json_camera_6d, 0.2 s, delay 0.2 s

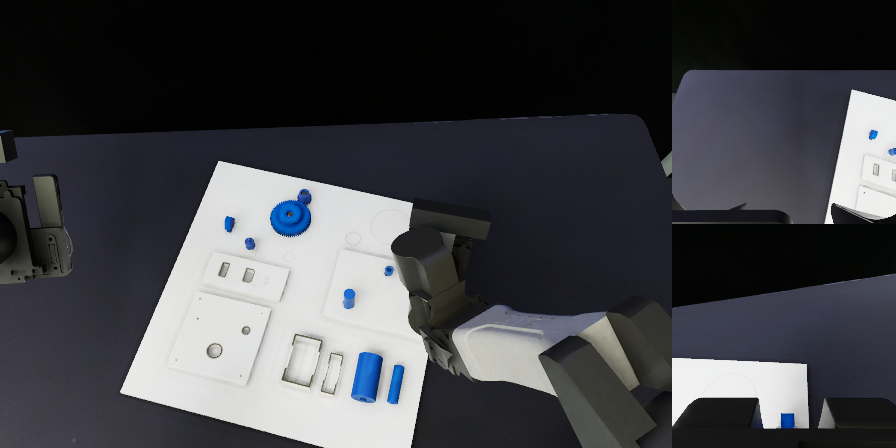R 139 43 881, 17 -53 83, 98 18 -9, 9. L -333 30 674, -8 -27 96, 100 -6 6, 73. Camera 820, 0 -49 -87
{"right": {"position": [0.139, 0.043, 0.881], "rotation": [0.098, -0.830, -0.549, 0.980, 0.177, -0.092], "gripper": 0.009}, "left": {"position": [-0.333, 0.030, 0.674], "rotation": [-0.043, -0.961, -0.274, 0.996, -0.063, 0.064], "gripper": 0.073}}

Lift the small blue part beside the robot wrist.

{"right": {"position": [0.133, 0.021, 0.861], "rotation": [0.117, -0.804, -0.583, 0.981, 0.185, -0.058], "gripper": 0.000}, "left": {"position": [-0.316, 0.040, 0.685], "rotation": [0.077, -0.949, -0.304, 0.994, 0.096, -0.048], "gripper": 0.030}}
